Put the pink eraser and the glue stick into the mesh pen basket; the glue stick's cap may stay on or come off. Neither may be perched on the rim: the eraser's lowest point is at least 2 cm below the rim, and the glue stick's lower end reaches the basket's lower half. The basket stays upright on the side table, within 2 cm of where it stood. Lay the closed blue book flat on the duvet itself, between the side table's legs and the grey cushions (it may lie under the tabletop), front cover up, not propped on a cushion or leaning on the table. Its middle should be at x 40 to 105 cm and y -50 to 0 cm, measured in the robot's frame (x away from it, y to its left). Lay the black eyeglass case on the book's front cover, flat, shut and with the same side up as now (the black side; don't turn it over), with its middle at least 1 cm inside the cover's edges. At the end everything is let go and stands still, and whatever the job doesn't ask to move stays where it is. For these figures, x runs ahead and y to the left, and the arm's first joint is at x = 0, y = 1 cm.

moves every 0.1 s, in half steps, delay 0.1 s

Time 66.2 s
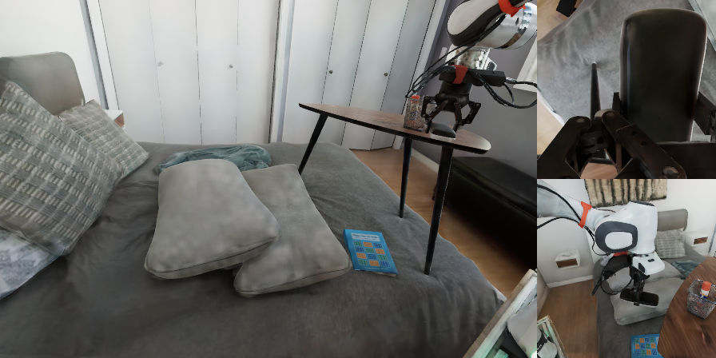C527 R629559441498600495407499537063e645454332

R417674494512474497490
R433684517510474499490
R439690530508474499490
R448692543508474501490
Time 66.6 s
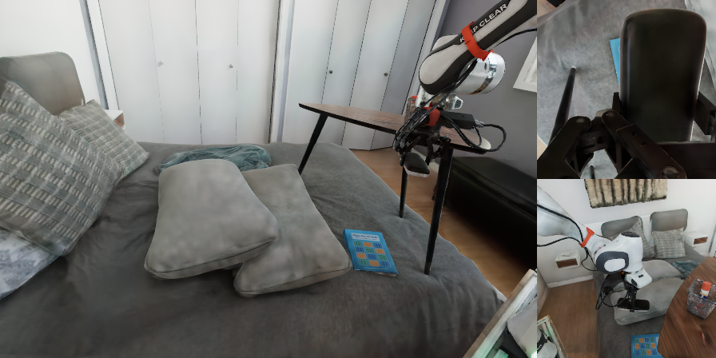C527 R616584438500600498403500524063e639456341

R455694551508472499490
R465686556508478499490
R474676563508484499490
R485668572508490501490
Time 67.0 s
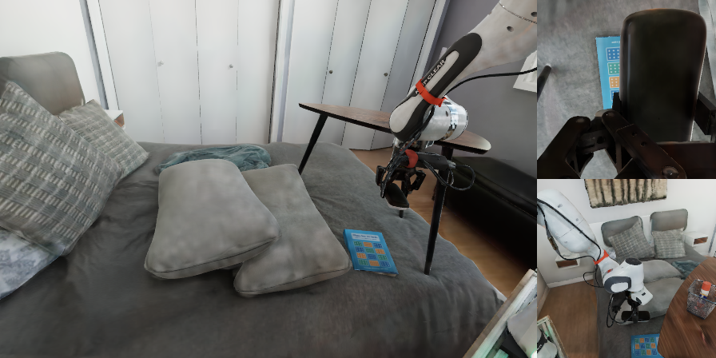C527 R610614442500600499401500512063e626465363

R494662577508494501490
R504658582506498501490
R511656585508498501490
R513648585508498503490
